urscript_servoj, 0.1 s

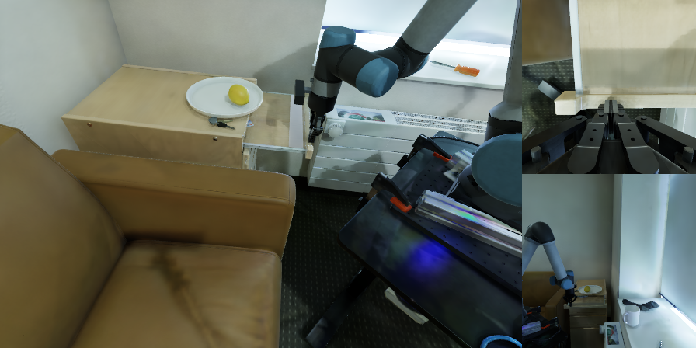R joints -191 -61 134 -162 -90 -50, 442 55 -12, 0 0 -100, 64 -77 0, 1. Camera 121 629 469, 47 -51 -72, -69 -72 6
servoj([-3.3251, -1.0704, 2.3301, -2.8361, -1.5694, -0.8808])
rq_move(252)

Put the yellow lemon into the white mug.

servoj([-3.3245, -1.0743, 2.3322, -2.8344, -1.5695, -0.8807])
rq_move(132)
